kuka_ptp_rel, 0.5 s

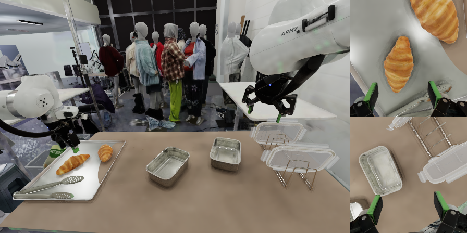R joints -9 -29 20 -134 3 120 50, 457 -325 260, 24 -8 -97, -63 -77 -9, 81. L joints -10 -4 18 -132 0 131 28, 505 487 94, 3 0 -100, -34 -94 -1, 80. Camera -42 -42 504, 91 6 -42, 4 -100 -5

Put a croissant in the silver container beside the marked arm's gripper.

R: PTP_REL {A1 -10.36, A2 4.01, A3 -4.31, A4 8.62, A5 2.35, A6 -15.54, A7 21.22}
L: PTP_REL {A1 0.37, A2 1.29, A3 0.43, A4 1.55, A5 0.27, A6 -1.60, A7 0.21}
